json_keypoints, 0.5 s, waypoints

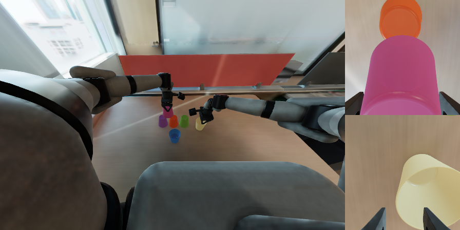R 491 -145 120, 5 5 -100, 100 0 5, 31. L 559 91 189, 1 -3 -100, -100 1 -1, 61. Base. Camera 64 60 628, 69 0 -72, 0 -100 0
{"right": {"points": [485.2, -151.4, 239.5, 465.3, -145.0, 118.6, 516.2, -145.0, 120.9]}, "left": {"points": [558.0, 94.6, 308.7, 518.4, 91.6, 188.5, 599.2, 90.4, 189.0]}, "base": [0.0, 0.0, 0.000]}

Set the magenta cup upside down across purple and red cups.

{"right": {"points": [485.9, -151.5, 233.4, 466.0, -148.8, 112.3, 517.9, -148.7, 114.9]}, "left": {"points": [561.4, 93.5, 301.5, 524.4, 92.7, 181.2, 600.1, 92.0, 181.8]}}
